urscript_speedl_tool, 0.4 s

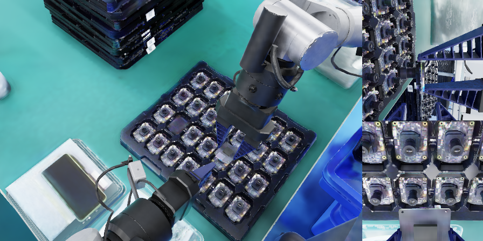R 103 583 272, -20 95 -23, 76 0 -65, 39. L 57 567 222, 62 31 72, 21 -95 23, 27. Camera 701, 0 86 51, 100 0 0

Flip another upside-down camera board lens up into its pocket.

speedl(in_tool([0.000, 0.000, 0.000, 0.00, 0.00, 0.00]), a=5) # right
rq_move(255) # right
speedl(in_tool([0.001, 0.001, 0.072, 0.00, 0.00, 0.00]), a=5) # left
rq_move(186) # left
